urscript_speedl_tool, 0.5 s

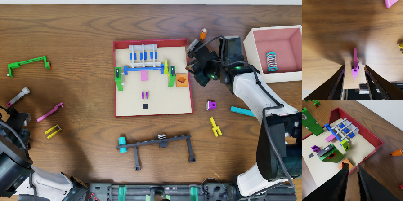R 140 791 394, -54 72 45, 64 0 77, 20. L -443 883 133, -1 99 -15, 100 0 -5, 43. Camera 900, 0 95 32, 100 0 0

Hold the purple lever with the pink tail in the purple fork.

speedl(in_tool([0.000, 0.000, 0.000, 0.00, 0.00, 0.00]), a=5) # right
rq_move(200) # right
speedl(in_tool([-0.001, 0.000, 0.001, 0.00, 0.00, 0.00]), a=5) # left
rq_move(255) # left
